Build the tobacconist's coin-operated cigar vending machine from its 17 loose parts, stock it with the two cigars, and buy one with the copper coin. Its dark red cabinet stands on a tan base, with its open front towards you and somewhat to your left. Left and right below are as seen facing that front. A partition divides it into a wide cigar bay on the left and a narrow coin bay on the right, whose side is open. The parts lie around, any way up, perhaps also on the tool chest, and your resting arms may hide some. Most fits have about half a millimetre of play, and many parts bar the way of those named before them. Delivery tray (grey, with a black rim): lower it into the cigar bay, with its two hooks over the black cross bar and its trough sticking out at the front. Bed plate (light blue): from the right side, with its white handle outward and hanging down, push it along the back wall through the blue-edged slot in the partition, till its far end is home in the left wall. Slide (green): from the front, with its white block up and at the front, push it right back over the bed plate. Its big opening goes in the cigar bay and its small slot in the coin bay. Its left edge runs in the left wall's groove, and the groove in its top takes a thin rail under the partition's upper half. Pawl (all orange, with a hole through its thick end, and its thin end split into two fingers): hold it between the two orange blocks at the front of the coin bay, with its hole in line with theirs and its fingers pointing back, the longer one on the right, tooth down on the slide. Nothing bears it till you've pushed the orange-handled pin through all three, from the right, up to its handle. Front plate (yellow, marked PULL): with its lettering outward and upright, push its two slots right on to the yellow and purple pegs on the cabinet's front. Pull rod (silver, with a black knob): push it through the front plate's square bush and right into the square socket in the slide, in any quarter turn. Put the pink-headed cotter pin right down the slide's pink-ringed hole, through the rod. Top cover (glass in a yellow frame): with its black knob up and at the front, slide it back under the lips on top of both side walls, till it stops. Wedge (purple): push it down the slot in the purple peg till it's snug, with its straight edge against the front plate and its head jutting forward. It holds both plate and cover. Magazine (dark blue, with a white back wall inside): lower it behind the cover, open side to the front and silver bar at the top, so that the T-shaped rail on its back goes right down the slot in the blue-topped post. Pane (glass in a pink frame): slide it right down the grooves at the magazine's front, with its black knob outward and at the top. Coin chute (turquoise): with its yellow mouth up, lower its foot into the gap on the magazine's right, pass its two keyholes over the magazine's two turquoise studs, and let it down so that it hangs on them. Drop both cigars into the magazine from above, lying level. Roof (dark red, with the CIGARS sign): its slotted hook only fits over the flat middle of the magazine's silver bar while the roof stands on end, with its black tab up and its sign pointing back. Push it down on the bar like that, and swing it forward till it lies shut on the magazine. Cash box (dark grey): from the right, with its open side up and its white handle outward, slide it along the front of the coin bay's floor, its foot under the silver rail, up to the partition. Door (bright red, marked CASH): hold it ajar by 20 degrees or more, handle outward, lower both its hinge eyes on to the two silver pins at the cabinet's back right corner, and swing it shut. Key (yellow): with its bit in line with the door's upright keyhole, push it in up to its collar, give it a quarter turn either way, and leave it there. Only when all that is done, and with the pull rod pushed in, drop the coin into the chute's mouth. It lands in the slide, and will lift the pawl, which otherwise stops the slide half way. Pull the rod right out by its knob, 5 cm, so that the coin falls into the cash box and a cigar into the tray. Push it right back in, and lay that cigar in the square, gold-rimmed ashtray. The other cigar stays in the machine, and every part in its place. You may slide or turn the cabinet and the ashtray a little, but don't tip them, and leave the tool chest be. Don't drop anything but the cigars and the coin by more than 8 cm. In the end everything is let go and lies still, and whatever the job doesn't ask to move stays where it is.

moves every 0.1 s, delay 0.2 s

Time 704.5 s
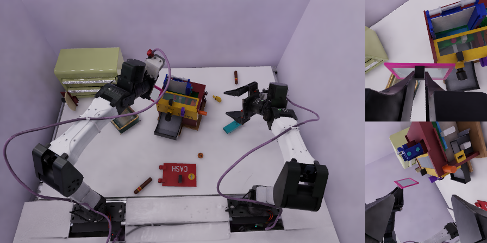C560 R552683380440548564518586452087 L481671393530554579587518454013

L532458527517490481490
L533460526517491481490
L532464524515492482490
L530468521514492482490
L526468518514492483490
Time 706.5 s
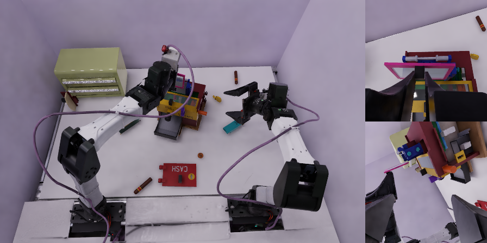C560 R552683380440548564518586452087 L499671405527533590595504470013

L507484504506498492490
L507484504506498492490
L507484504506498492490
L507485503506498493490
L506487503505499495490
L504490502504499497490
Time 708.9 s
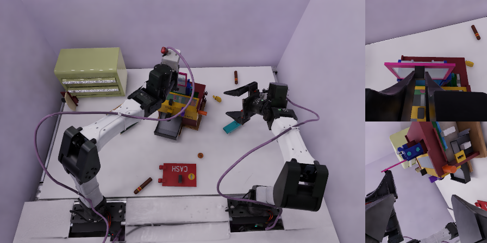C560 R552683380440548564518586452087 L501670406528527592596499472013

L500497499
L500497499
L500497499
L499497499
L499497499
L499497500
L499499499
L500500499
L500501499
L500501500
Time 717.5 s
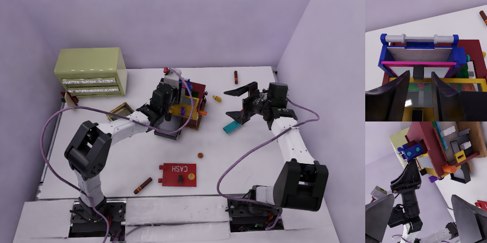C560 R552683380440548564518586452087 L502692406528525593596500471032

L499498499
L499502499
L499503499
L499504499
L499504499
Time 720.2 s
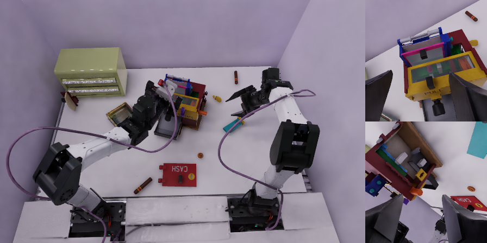C560 R562703386454584529540548422059 L496677387546511588584527453086

R526531482472493483500 L496501479520516519500
R526529478471493484500 L496503478520516519500
R523527484476493485500 L498506478520516519500
R520524492481494486500 L498507478520516519500
R513523489485494490500 L498509478520516519500
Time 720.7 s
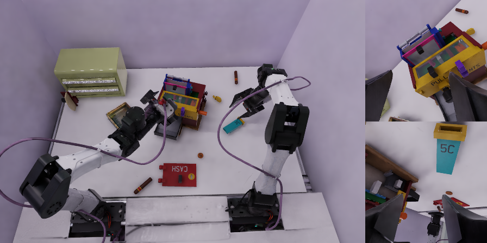C560 R570716387469595502551518416059 L494677378561506579565553446086

R506522482486495493500 L498511477520516519500
R502514479489496496500 L498513476520516519500
R502508481491497497500 L499515475521516519500
R502506482492497498500 L499516475521516518500
R502505483492497498500 L499517475521516518500
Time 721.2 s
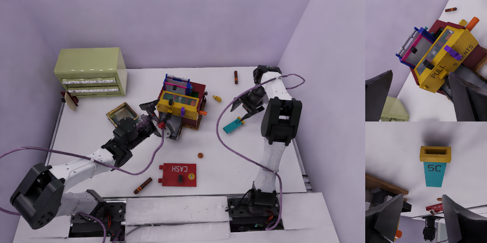C560 R572722387475597493554508416059 L493681368574506567541575449086

R502505483492497498500 L500512483516512513500
R502505483492498498500 L500511484515511512500
R501505485493498498500 L500510486514510511500
R501504489495499499500 L498514485513509511500
R500502494497499499500 L498513489510507509500
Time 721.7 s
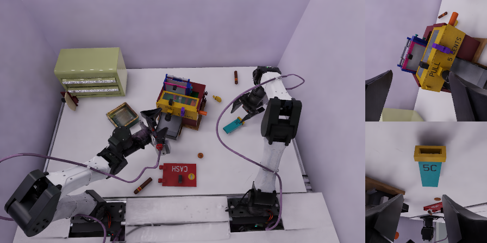C560 R572723384476596488555504417059 L494685360582507556521589459086

L498512491508506507500
L497512493506504505500
L495514493504503505500
R500499502 L495515494503503505500
R500499502 L495514494503503504500
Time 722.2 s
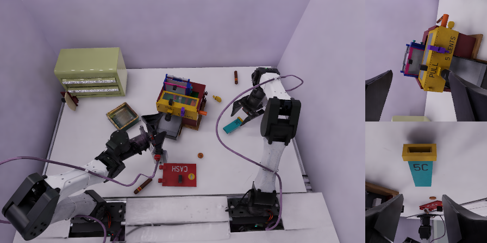C560 R572723382477596485556500417059 L493687356586508551511593466086

R500499502 L495516495503503505500
R500499502 L496515496502502504500
R500499502 L497511498501501503500
R500499502 L498508499
R500499502 L498509499
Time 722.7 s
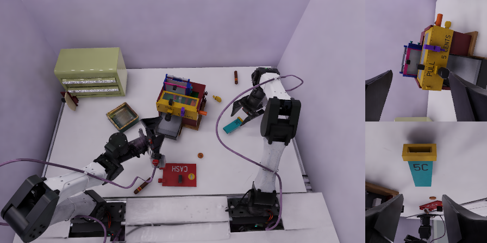C560 R572723382477596485556500417059 L492689355587509549508595468086

R500499502 L498510499
R500499502 L498510500
R500499502 L498510500
R500499502 L499507501
R500499502 L499505501
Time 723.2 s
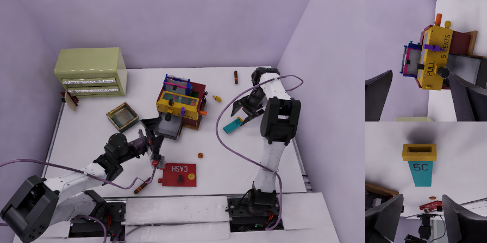C560 R572723382477596485556500417059 L492690354587509549507595469086

R500499502 L500504501
R500499502
R500499502
R500499502
hold
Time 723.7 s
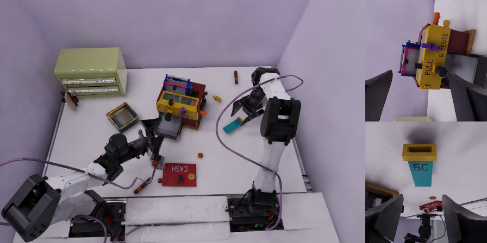C560 R572723382477596485556500417059 L492691354587510549506595469086

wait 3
R499508500
R498516499
R497522498
R496526495
R496524494
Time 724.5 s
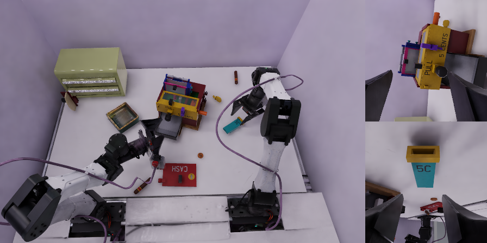C560 R572724383478597487556502417059 L492691354587510549506595469086

R496521496
R496518496
R497517495
R497517494
R497516494
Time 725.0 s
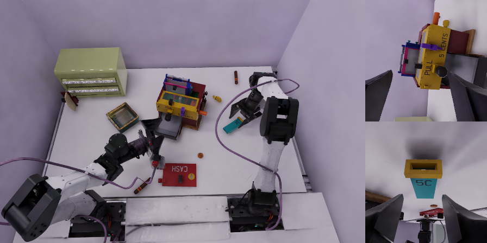C560 R571730383478597487557502418059 L492691354587510549506595469086

R497515494
R496514494
R497511493
R498509493
R498507493
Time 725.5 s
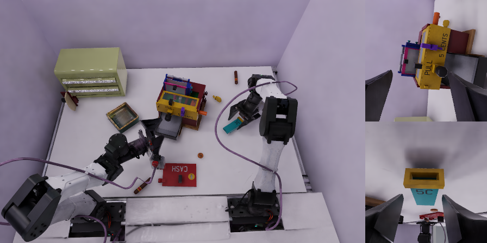C560 R571733383478597487557502418059 L492691354587510549506595469086

R498507493
R498506493497501501500
R499505493
R499503496
R499501498
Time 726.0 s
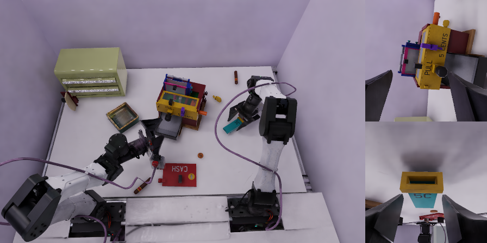C560 R570735382478597486557501418059 L492691354587510549506595469086

hold
hold
hold
R500499500500500500460
R500499501500500500460
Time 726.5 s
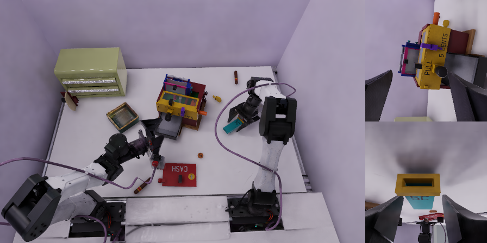C560 R570735381478596485557500418059 L492691354587510549506595469086

R500499501500500500460
R500499500500500500467
R500499500500500500467
R500499501500500500467
hold
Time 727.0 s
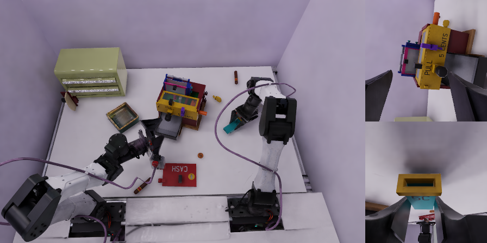C560 R570736381478596485557500418034 L492691354587510549506595469086

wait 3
R500492498
R499485495498500500490
R499477499501498501490
R499468505505495502490
R497465511511491502490
R495464513516487503490
R492462513520483504490
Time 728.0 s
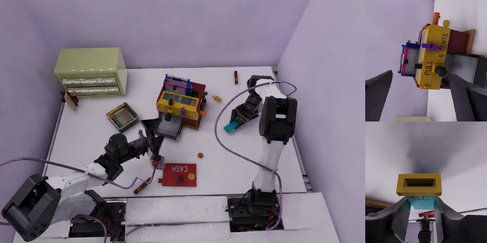C560 R570732382477596485558501418034 L492691354587510549506595469086

R489459515524481505490
R487457517527479505490
R486459518528478505490
R486462516528477505490
R486465514527477505490
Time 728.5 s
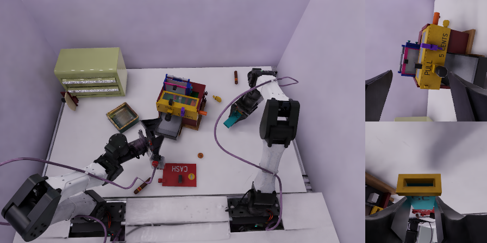C560 R567722385475597499571518432034 L492691354587510549506595469086

R486466515527477505490
R485465516528477505490
R484463516529477505490
R483463516529477505490
R483461516530477505490
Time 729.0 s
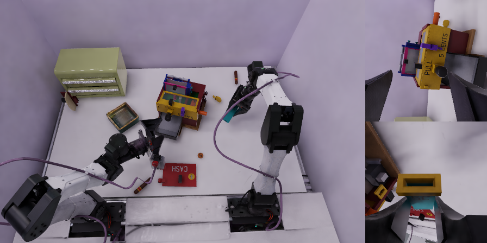C560 R563714389468594514582534454034 L492691354587510549506595469086

R482461517530477505490
R482461516531477505490
R481460516531477505490
R481460516532476505490
R481459517532476505490
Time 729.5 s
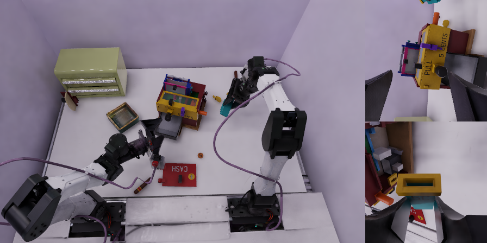C560 R557705393458586529587548487034 L492691354587510549506595469086

R480458516533476505490
R479458515533477505490
R477457514534477506490
R476456514534477506490
R475456513534476506490
